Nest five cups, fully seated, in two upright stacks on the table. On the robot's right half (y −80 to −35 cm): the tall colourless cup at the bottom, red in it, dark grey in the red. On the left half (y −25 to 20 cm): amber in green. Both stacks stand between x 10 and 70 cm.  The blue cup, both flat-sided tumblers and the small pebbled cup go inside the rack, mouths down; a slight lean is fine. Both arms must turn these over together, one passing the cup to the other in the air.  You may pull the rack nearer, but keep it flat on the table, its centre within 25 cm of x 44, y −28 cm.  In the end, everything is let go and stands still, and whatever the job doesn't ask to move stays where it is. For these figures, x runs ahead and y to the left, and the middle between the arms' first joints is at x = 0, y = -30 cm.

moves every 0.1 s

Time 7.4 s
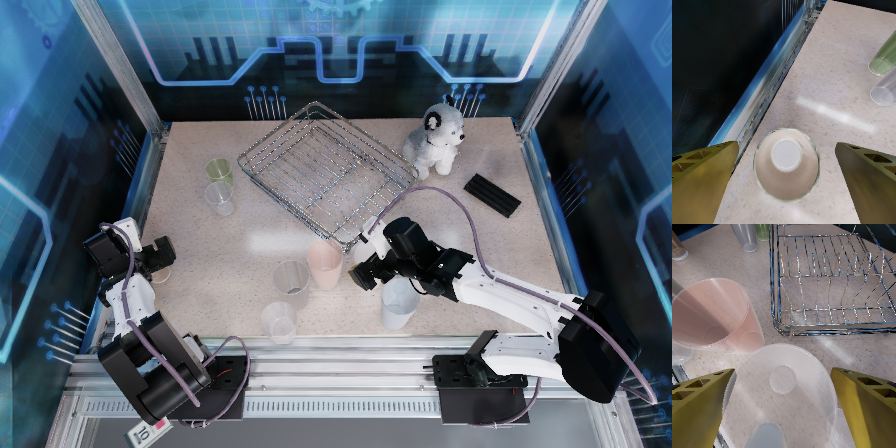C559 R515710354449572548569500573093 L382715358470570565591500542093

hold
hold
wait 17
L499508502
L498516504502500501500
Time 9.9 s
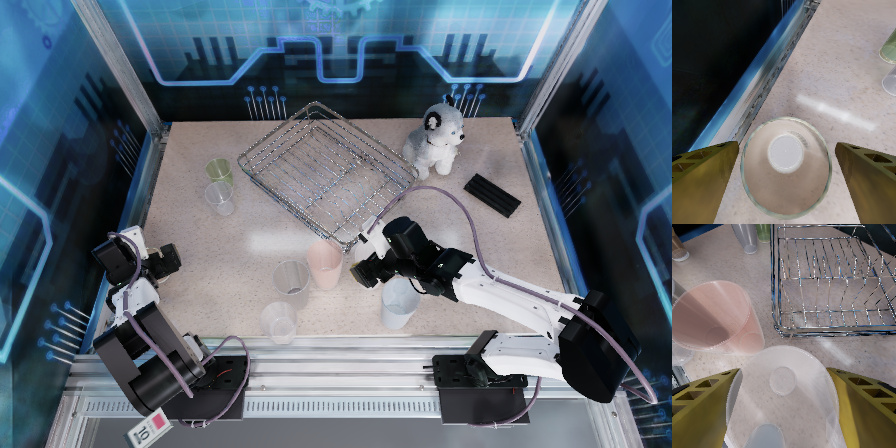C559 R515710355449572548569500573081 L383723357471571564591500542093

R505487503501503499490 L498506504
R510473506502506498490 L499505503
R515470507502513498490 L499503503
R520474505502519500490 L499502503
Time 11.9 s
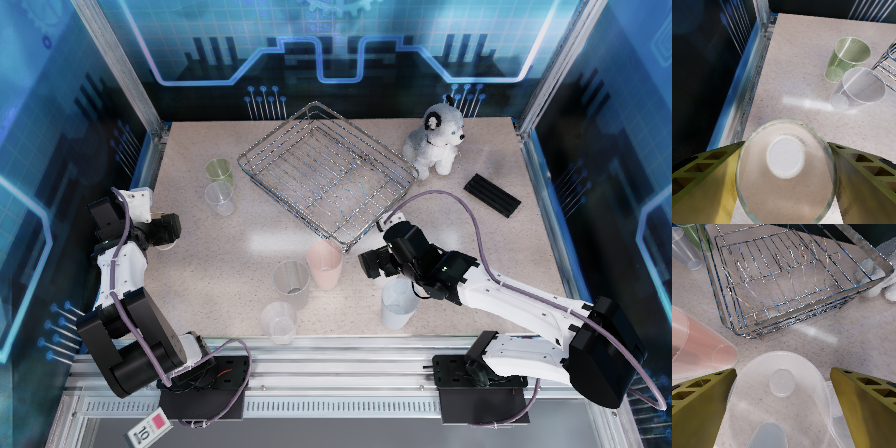C559 R525708359470572563590500543092 L390707375491571570599499514071

R498467494498495501500 L525478531499521498490
R488455495499490503500 L525479529499520498490
R487465494499489503500 L520484521499516499490
R484480491497483500500 L521484521499517498490
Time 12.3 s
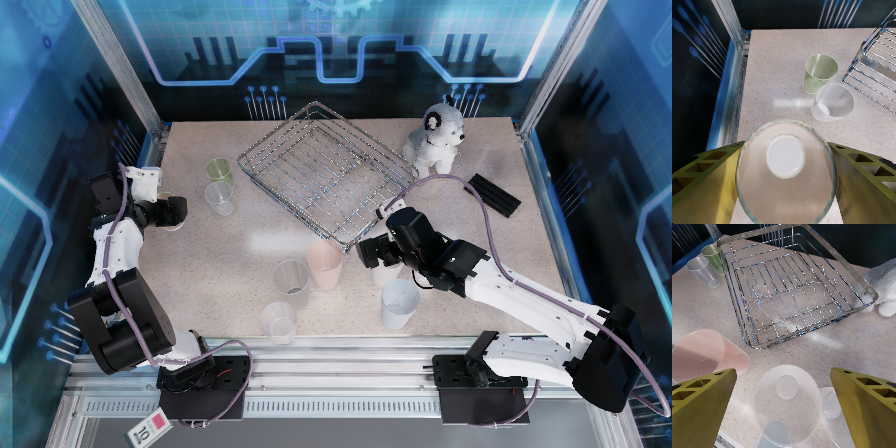C559 R522696360465568564589503546092 L395702385503571570600499497071

R483491488496478497500 L523483523498518498490
R477492488497472497500 L526479530498520498490
R471490489498469497500 L528478531499522498490
R468493488498467498500 L528479529498522498490
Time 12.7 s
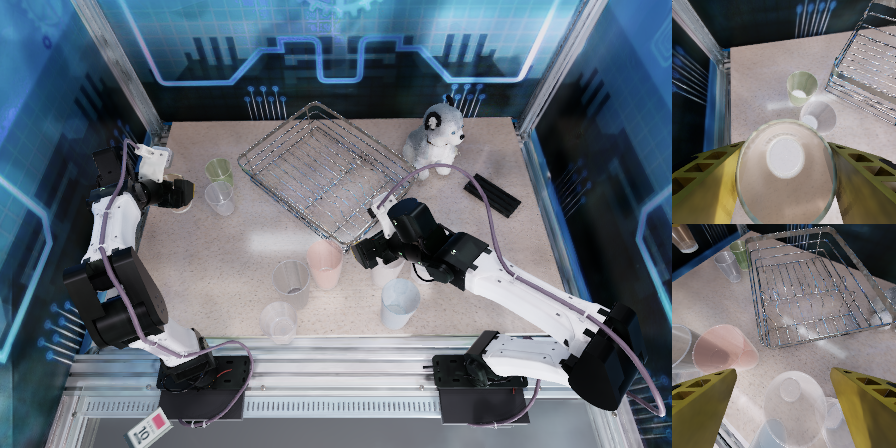C559 R517694359454569556578502562092 L401696396515571569598499480071

R466495486498466498500 L528481527497522497490
R467497485498466498500 L529483526497522497490
R467497484498465498500 L530485526497522497490
R469497483497465499500 L530488526497522497490
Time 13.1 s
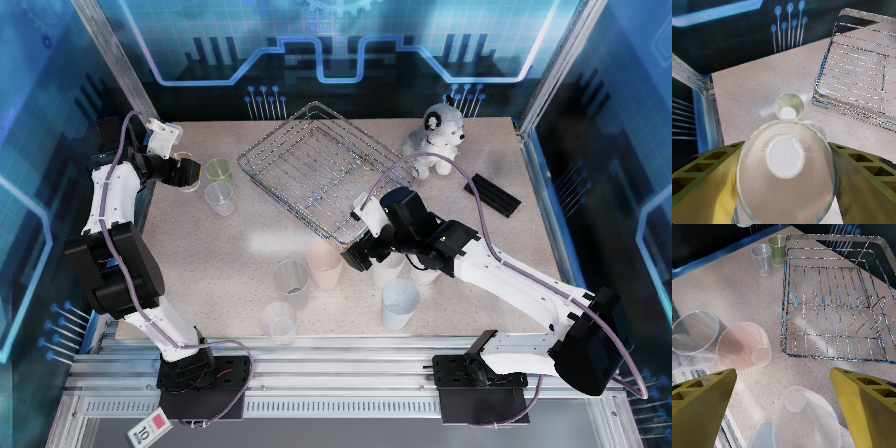C559 R508693358442570542559500581092 L406691408528571564592499461071

R470498482497465499500 L530490527497522497490
R470499480496466499500 L531496527498523497490
R471500480496466499500 L531501526498523497490
R471500479496466499500 L529508525499522498490
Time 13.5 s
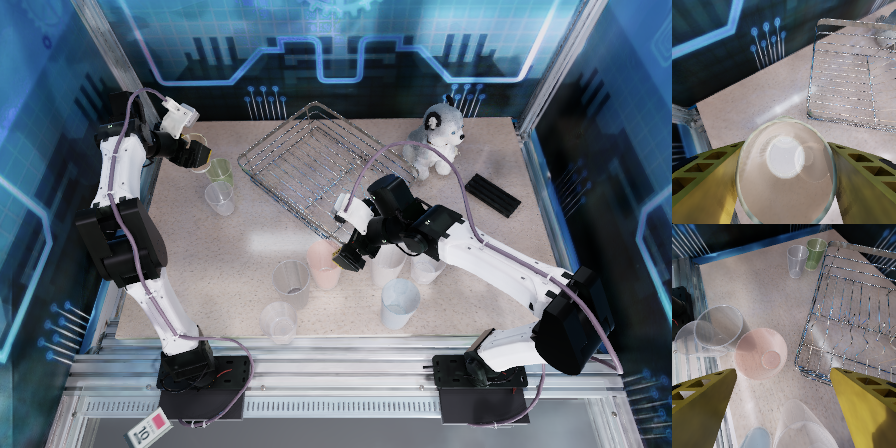C559 R500693357435572525535499594092 L412690421540571559583500444071

R471500478496465499500 L526511526500522499490
R470499478497465500500 L521513520501519499490
R469499478498465501500 L517514515502516500490
R472500480499469502500 L511518502499511498490
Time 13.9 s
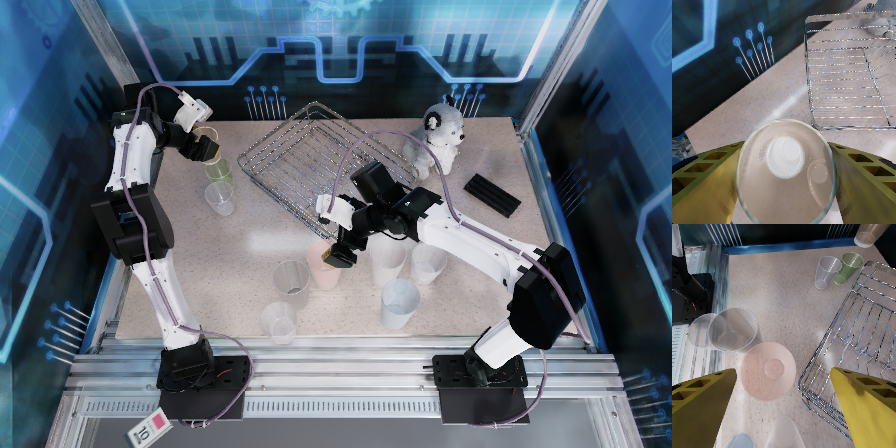C559 R491693357431572509510497599092 L416695429547570554573504432071

R476501481499474502500 L508518496498507497490
R481501481499479502500 L505518493497504496490
R487500482498484502500 L505515493497503496490
R493504482496488501500 L505510494497503497490
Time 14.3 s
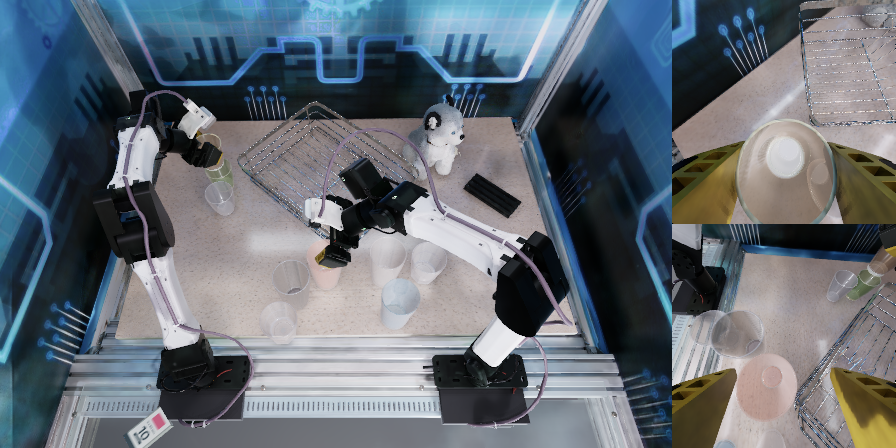C559 R487694356430572502496493600092 L417700428548571551571502430071

R496507483494491500500 L506503497499503497490
R497510483493492500500 L505502497499503497490
R498513483492493500500 L505502497499503497490
R499515483492493500500 L506502497499503497490
